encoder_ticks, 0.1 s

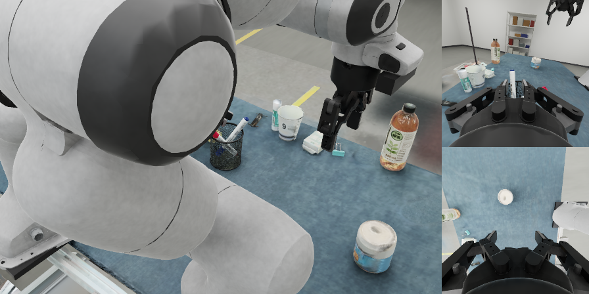R joints -1 -40 -1 -154 0 112 45, 325 -261 302, -3 1 -100, -100 2 3, 85. L joints -18 22 28 -144 -93 96 110, 441 102 125, 21 -94 -26, -96 -24 12, 32. Camera -300 -499 766, 61 50 -61, 64 -77 0
2038,1593,2038,301,2042,3321,2558,85,1842,2296,2365,411,994,3141,3301,32

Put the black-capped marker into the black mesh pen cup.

2038,1593,2038,301,2042,3321,2558,85,1863,2233,2411,388,1078,3138,3268,33
